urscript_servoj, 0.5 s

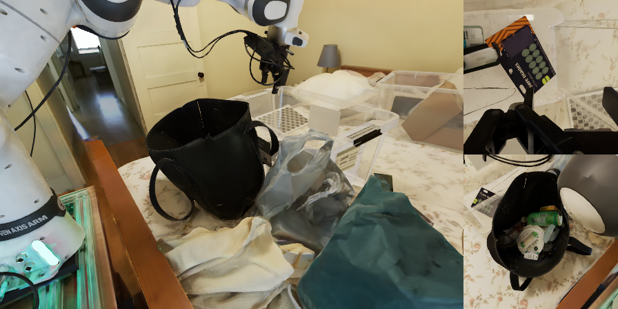R joints 14 48 -19 -59 32 104 1, 772 111 326, 4 29 -96, 12 95 29, 73. Camera 195 -548 545, 45 74 -51, 84 -54 -4
servoj([0.2432, 0.8315, -0.3365, -1.0218, 0.5565, 1.8150, 0.0104])
rq_move(42)

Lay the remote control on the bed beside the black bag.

servoj([0.3921, 0.6151, -0.4377, -1.1963, 0.3796, 1.6810, 0.2806])
rq_move(41)
